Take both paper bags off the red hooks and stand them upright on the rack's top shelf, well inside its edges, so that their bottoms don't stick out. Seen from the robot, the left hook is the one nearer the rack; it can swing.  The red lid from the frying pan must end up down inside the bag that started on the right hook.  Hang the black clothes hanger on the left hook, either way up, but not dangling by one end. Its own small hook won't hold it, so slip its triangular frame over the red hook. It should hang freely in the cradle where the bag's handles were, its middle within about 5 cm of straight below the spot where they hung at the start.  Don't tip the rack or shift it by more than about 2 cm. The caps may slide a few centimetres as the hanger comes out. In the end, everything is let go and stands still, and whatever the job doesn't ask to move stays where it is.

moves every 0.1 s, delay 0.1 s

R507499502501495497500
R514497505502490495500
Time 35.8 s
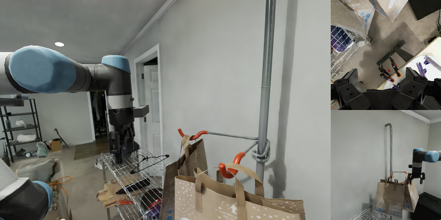C509 R471557354502600499492499400085

R522495508504483492500
R528495510505478489500
R532495512506475488500
R535495512506474487500
R536495513506473487500
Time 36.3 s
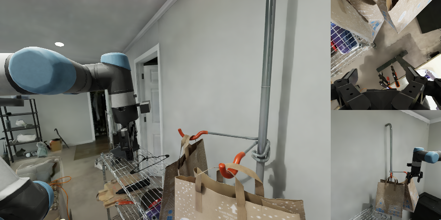C509 R478555356511599505510503401085

R536495513506473487500
R536495513506472487500
R536495513506472486500
R536495513506472486500
R536495513506472486500
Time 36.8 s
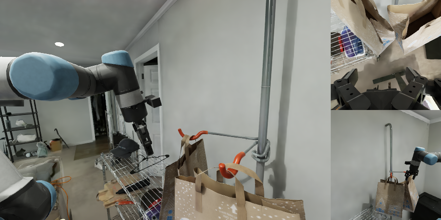C509 R489553361523596516538506408085

R536495513506472487500
R536495513506473487500
R536495513507473487500
R536495513507473486500
R534495512506474487500
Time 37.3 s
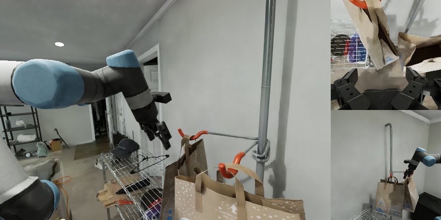C509 R500550365529591530564505423085

R532495511506475487500
R524496508504482491500
R516498505503488494500
R509499503502493497500
R505500501501497499500
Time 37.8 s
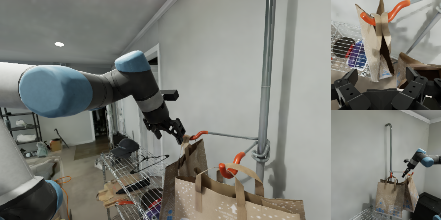C509 R508549368531585542580500440085

R503501500
hold
hold
hold
hold
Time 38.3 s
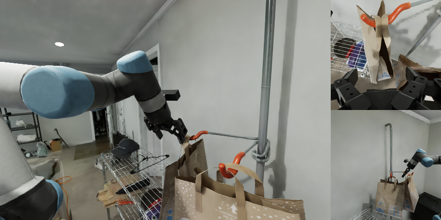C509 R509549368531585543581500441085

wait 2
R501510502498500501500
R503520504497500502500
R505535507495500503500
R506546510494500505500
R507553512493500505500
R507556513493500505500
R507554514494500505500
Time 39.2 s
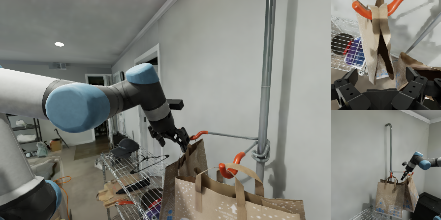C509 R511559370529588539581500441085

R507551514495500504500
R507546514497500503500
R507542513
R506538513
R506535513
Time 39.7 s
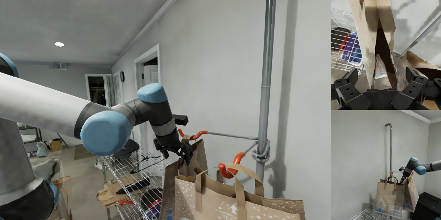C509 R514573374526590535581500441085

R504526510
R502518507
R500511505
R498507503
R498504502
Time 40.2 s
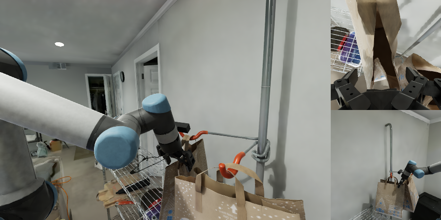C509 R516580376525590534581500441085

R498502501
hold
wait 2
R500498499
R500498499
R500498499
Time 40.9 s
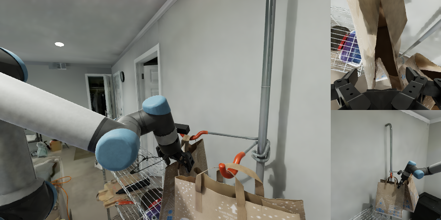C509 R515581377525591534581500441085

R501498499
R501498499
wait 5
R500500501500500500460
R500500501500500500460
R500500501500500500460
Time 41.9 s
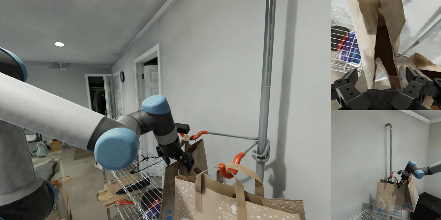C509 R515580377525591534581500441085

hold
R500501500500500500460
R500501500499500500460
R500501500499500500460
R500501500500500500460
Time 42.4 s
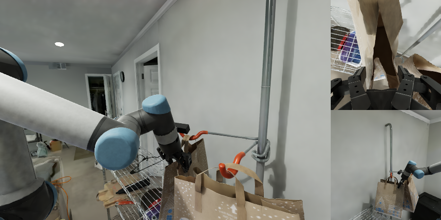C509 R515580377525591534581500441056

hold
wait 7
R499490500
R499479500
R494468502
R489459504
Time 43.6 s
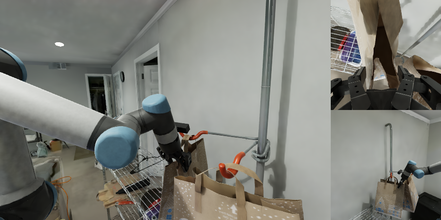C509 R515579377525591534581500441056

R474462508
R459468513
R446476517
R438483520
R440491533499503499490
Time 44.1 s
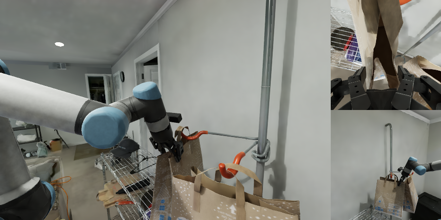C509 R506570379525591534581500441056

R445496546499505499490
R459500562498509500490
R471503574498511500490
R481504582497513500490
R488505587497514500490
